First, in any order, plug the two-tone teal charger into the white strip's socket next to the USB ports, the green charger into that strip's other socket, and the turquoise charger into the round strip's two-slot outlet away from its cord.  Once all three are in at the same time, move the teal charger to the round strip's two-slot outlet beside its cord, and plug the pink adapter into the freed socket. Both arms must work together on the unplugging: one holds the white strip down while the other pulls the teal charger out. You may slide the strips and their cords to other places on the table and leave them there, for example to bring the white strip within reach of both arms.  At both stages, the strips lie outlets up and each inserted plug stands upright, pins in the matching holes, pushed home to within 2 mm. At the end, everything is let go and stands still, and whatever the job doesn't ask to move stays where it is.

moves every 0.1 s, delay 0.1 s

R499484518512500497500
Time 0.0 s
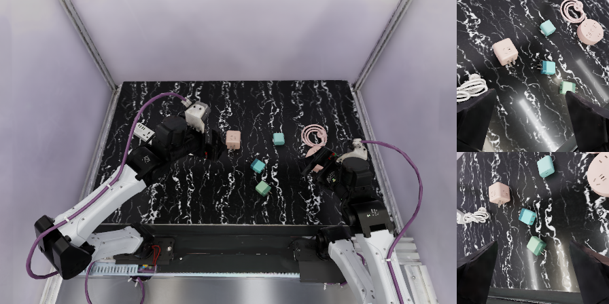C560 R561689343483547586582555486087 L486677359559542569580480443087

R498468536525500495500
R496472557531500488481
R496480571533501482481
R494492579530503477486
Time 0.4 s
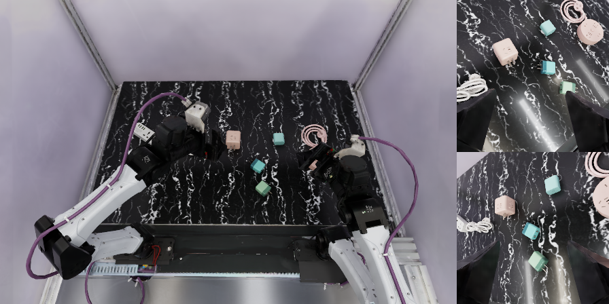C560 R559688352484536592585552494075 L486677359559542569580480443087

R493495582529505476500
R490493581529506477500
R488490580530507479500
R487504574526507480500
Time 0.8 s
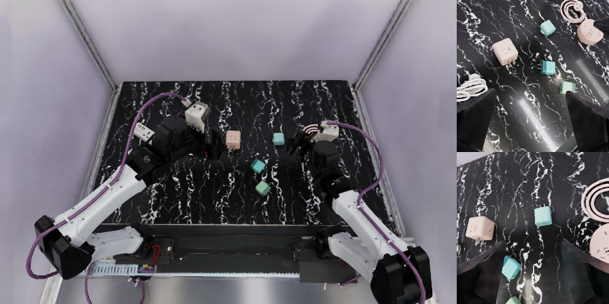C560 R555700375491529595596530500068 L486677359559542569580480443087

R486517569521507481500
R488527556515506483500
R490530547511505485500
R493513536511504490500
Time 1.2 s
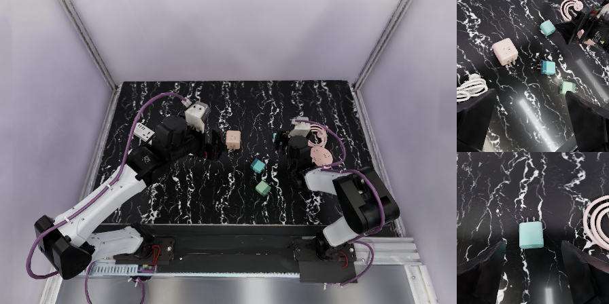C560 R551722391499529596600506499068 L486677359559542569580480443087

R495503529510503494500
R496488520510502497500
R496480515510502499500
R496477512509501501500
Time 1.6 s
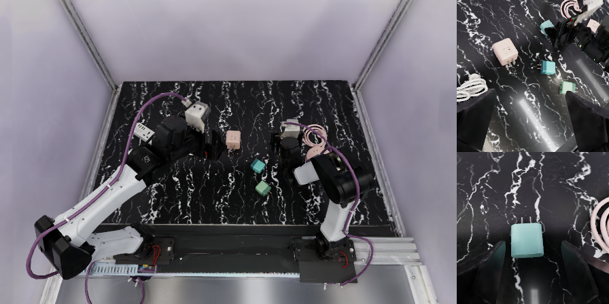C560 R550731397503528596600497498068 L486677359559542569580480443087

R496478511508501501500
R496480510507501501500
R496481510507501501500
R496483508506501501500
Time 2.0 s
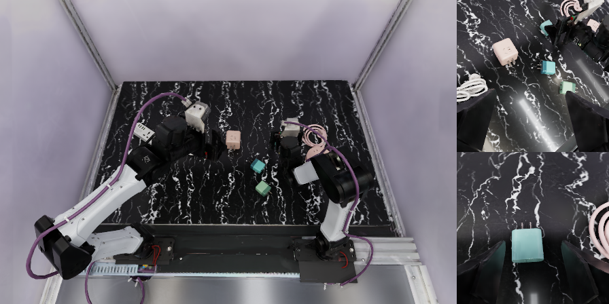C560 R550729398504525597600497497068 L486677359559542569580480443087

R498489504504501501500
R499495501
hold
hold
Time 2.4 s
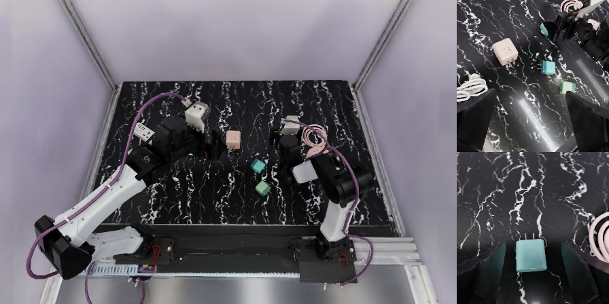C560 R549725400504521598600498496068 L486677359559542569580480443087

hold
hold
R498509498500497500500
R496518496500494500500
R496527496500494500500
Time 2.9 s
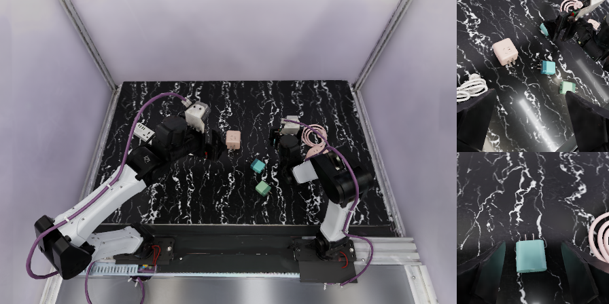C560 R549725400504520598600499496068 L486677359559542569580480443087

R498538494498494499500
R500536494497496499500
R500526494498497500500
R500514495
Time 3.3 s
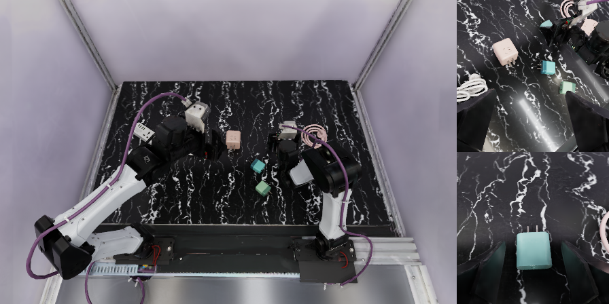C560 R548733400502520598600498499068 L486677359559542569580480443087

R501509495
R502510495
R502513494497498499500
R502514493496497499500
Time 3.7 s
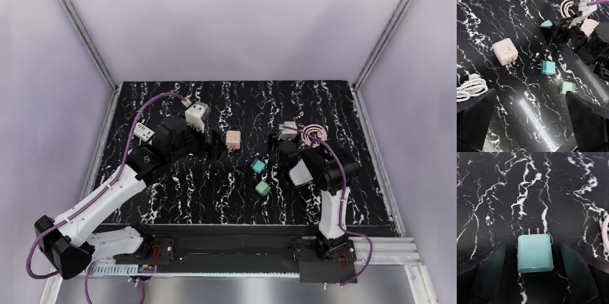C560 R548732401501518598600499499068 L486677359559542569580480443087

R501514493496498499500
R501510495497498499500
R501504499
R502501500
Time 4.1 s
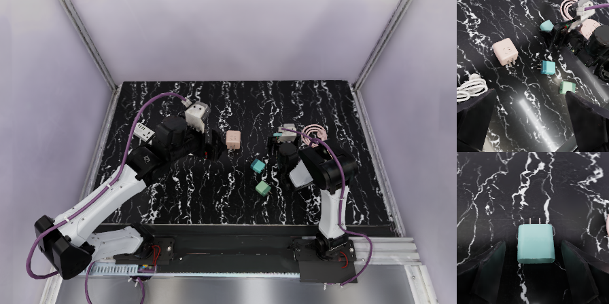C560 R547735399499520598600499501068 L486677359559542569580480443087

R502500501
R502500500
hold
hold
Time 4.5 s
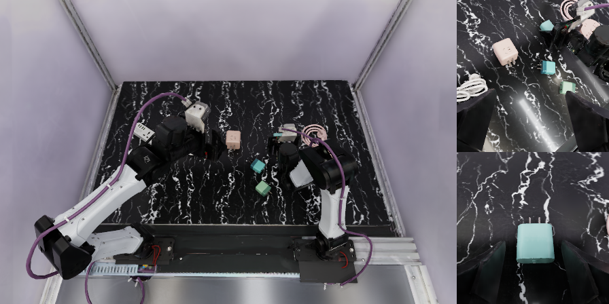C560 R548736399499521598600499502068 L486677359559542569580480443087

hold
R501500500500501500460
R501500500500501500460
R501500500500501500470
R500500500500500500485
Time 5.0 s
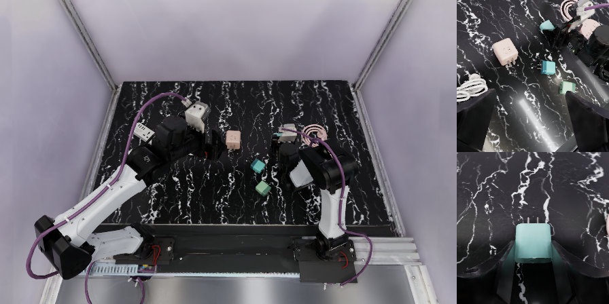C560 R548736399499521598600498502042 L486677359559542569580480443087

R500488500500500500485
R500477500500500500485
R503460501497500498490
R505444503496500496490
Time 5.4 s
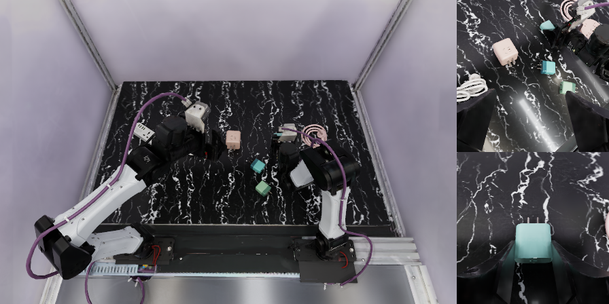C560 R548734398499522597600498502042 L486677359559542569580480443087

R512443504490500493490
R516452506484500489490
R523474501474500485490
R528492492466499482490
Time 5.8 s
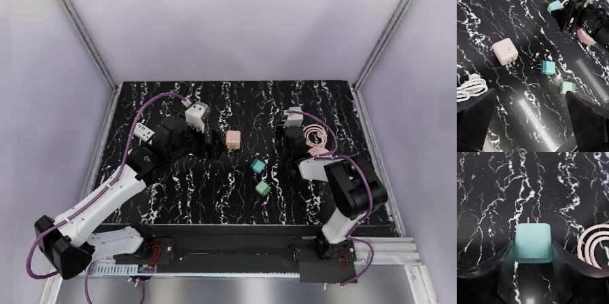C560 R551715401502525597600493500042 L486677359559542569580480443087

R533505481459498481490
R537508473456497482490
R540507463453495484490
R542506456451495485490
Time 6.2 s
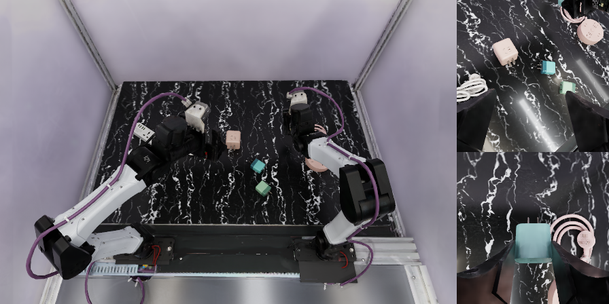C560 R561712401509554584598478504042 L486677359559542569580480443087

R543512446446493488490
R542519438441493490490
R541522428435492495490
R540519422433493499490
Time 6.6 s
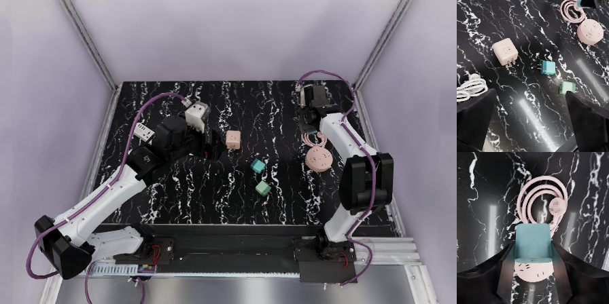C560 R575712394515583554595472517042 L486677359559542569580480443087

R533516425437493504490
R526514428442494507490
R514512439455495508490
R506509452466496508490
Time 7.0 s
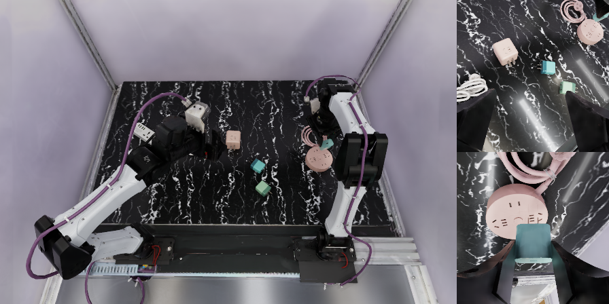C560 R588721381513599505594487531042 L486677359559542569580480443087

R499500465478497506490
R497493477487498504490
R496489484492499503490
R497489486494499502490
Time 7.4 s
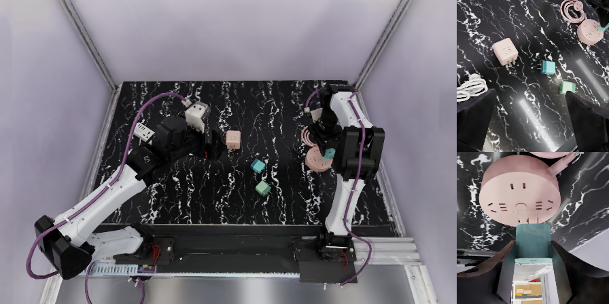C560 R589725374508599487594497535042 L486677359559542569580480443087

R497489488494500502490
R497489488494500502490
R498490489495500501490
R498494489495500501490
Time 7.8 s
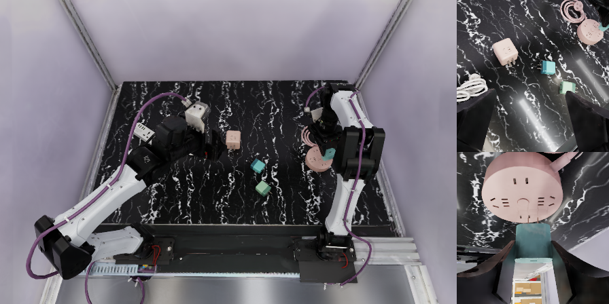C560 R589723374507599485594498535042 L486677359559542569580480443087

R499497490496500501490
R499498494
R500499497
hold
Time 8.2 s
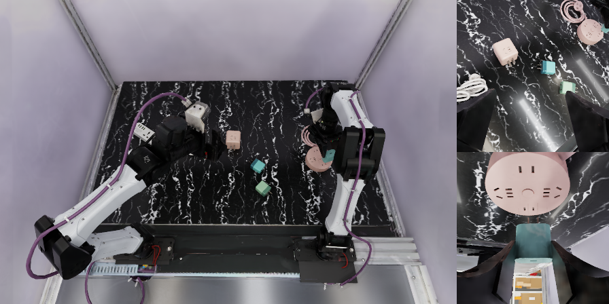C560 R588722371506598481594501535042 L486677359559542569580480443087

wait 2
R500504499
R499508498499500499490
R498510498
R498510499
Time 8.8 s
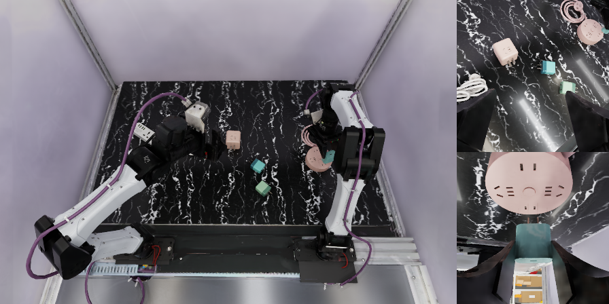C560 R588722370506598480594501535042 L486677359559542569580480443087

R497510500
R498510501
R498507502501501499490
R498506503
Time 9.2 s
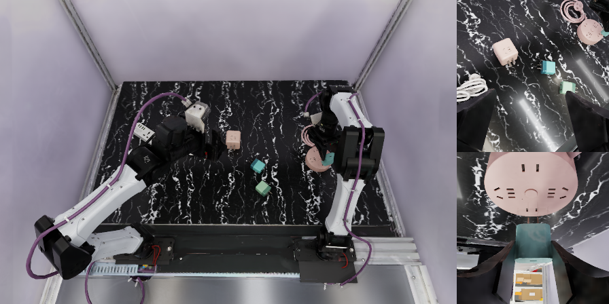C560 R588724369506597478594502535042 L486677359559542569580480443087

R498505503
R498505503
R499505503
R499504503
R499504502
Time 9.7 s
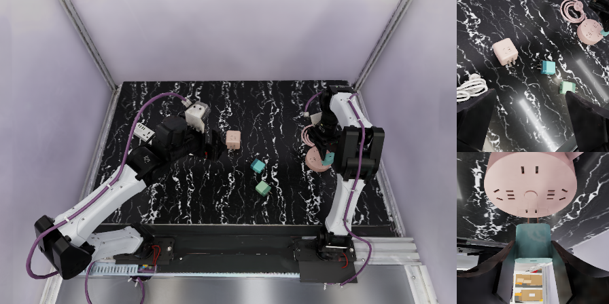C560 R588725370506598479594502535042 L486677359559542569580480443087

R499504501
R499503500
hold
hold
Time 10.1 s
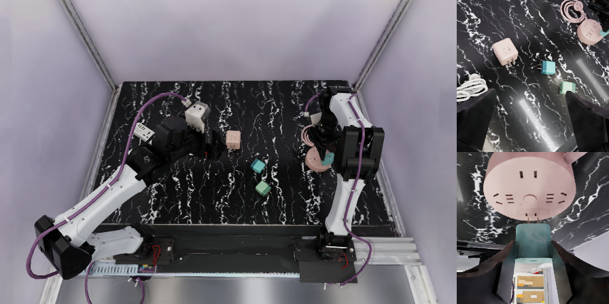C560 R588725370506598480594501534042 L486677359559542569580480443087

hold
hold
hold
hold
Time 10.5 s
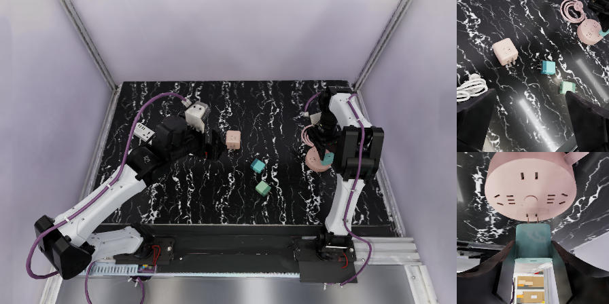C560 R588726370506598480594501534042 L486677359559542569580480443087

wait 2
R499502499
R499504498498500500490
R499506498
R499507499497500500490
R500509499
R500510500
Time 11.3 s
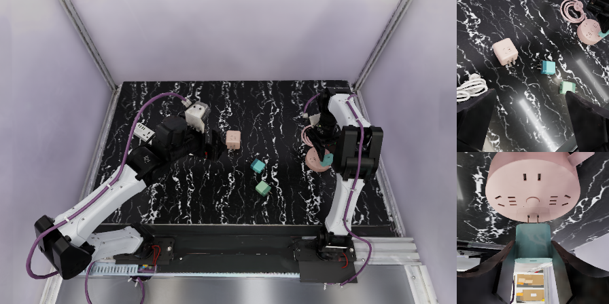C560 R587727369506597478594502534042 L486677359559542569580480443087

R500512502501500500490
R500515503504500501490
R498517506504501501490
R498519510505501502490
